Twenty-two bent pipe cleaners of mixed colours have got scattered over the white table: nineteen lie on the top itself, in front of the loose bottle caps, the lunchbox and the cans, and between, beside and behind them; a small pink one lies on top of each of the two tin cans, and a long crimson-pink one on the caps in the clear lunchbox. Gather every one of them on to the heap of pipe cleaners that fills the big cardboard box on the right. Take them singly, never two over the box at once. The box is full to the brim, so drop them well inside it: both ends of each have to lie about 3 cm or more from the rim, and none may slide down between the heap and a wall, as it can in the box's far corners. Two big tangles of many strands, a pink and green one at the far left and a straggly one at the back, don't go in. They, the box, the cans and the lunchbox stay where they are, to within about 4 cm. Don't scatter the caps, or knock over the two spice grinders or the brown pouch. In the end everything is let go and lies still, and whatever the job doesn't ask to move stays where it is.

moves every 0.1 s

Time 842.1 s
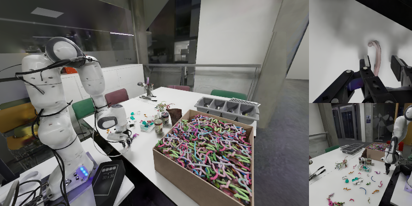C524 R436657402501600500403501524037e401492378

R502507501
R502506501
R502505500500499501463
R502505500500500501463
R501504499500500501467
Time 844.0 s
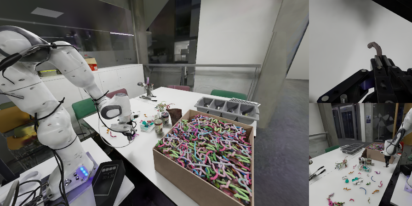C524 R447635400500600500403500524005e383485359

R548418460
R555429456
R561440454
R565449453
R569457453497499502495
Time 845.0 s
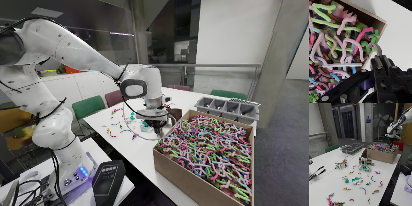C524 R500598367504600502403504525005e388486353

R584490455497499505495
R586493455498500505495
R587501455498500505495
R588506455498500504495
R583517459498499504495
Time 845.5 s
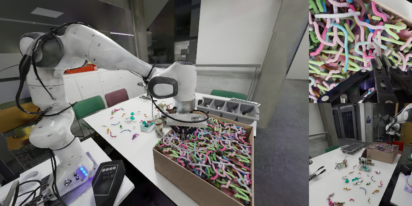C524 R530596349504600501403503525005e414494361

R578526463498499504495
R561534473498499504495
R547538483499499504495
R529532494500499503495
R517522501
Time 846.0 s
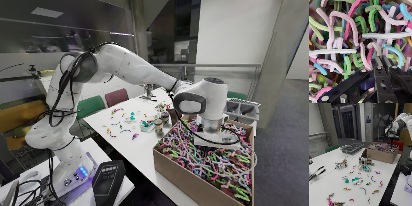C524 R549611338501600499403501524005e436509363

R509507505
R506496506
R502495507501500501518
R501496507501500501518
R501496506501501501516
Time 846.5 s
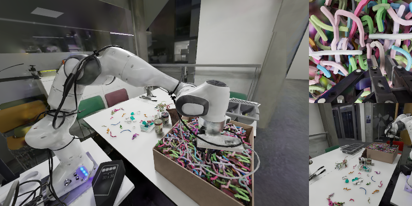C524 R551612338501600499403502524020e438512363

R500497506500501502507
R500497505
R500497504
R500497503
R500498501
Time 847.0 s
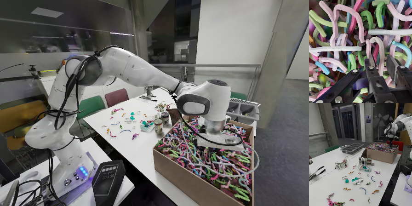C524 R551612339500600500403500523023e438512363

R499498500
hold
hold
hold
hold
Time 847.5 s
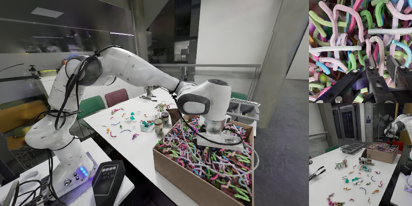C524 R551612340500600500403500525023e438512363

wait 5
R499499499
hold
hold
hold
hold
R497494502
R495487504
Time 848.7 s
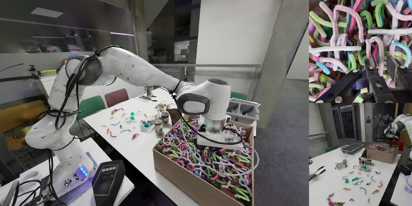C524 R551611339500600499403500524023e437512363

R486474512
R477462520501501499500
R460457536502504499509
R444457548502506499509
R429467559502510500511
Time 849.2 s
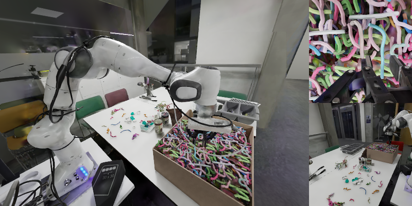C524 R543599348500600498404500529033e428503365

R421477564502512500505
R417490566503514499509
R417499565503516498505
R419507563502518497508
R421511563502519496505
